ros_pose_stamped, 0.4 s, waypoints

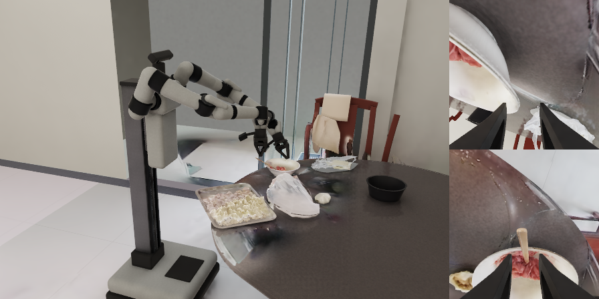R 444 169 113, 3 0 -100, -29 96 -1, 25. L 556 297 63, 52 -28 -81, -3 94 -34, 31. Camera 906 -1659 820, -32 88 -34, 94 34 0
right_pose: {position: {x: 0.4436, y: 0.1691, z: 0.1129}, orientation: {x: -0.148, y: 0.989, z: -0.003, w: 0.015}}
right_gripper: {position: 0.0251}
left_pose: {position: {x: 0.5557, y: 0.2968, z: 0.0626}, orientation: {x: -0.060, y: 0.949, z: -0.162, w: 0.263}}
left_gripper: {position: 0.0314}

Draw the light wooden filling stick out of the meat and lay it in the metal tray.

right_pose: {position: {x: 0.4440, y: 0.1689, z: 0.1126}, orientation: {x: -0.149, y: 0.989, z: 0.002, w: 0.013}}
right_gripper: {position: 0.0264}
left_pose: {position: {x: 0.5559, y: 0.2905, z: 0.0586}, orientation: {x: -0.058, y: 0.953, z: -0.158, w: 0.253}}
left_gripper: {position: 0.0316}
